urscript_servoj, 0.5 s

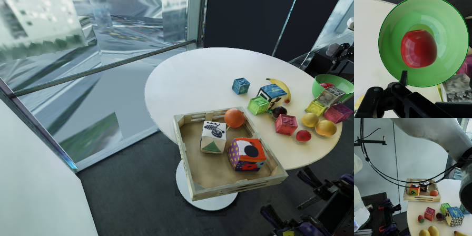R joints -36 25 -10 -108 7 131 -119, 442 -448 138, -1 0 -100, -93 36 0, 84. Camera 323 445 518, 57 -39 -72, -56 -83 0
servoj([-0.6292, 0.4416, -0.1753, -1.8789, 0.1206, 2.2899, -2.0798])
rq_move(11)

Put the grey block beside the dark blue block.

servoj([-0.6141, 0.4303, -0.1861, -1.8938, 0.1268, 2.2950, -1.8527])
rq_move(10)
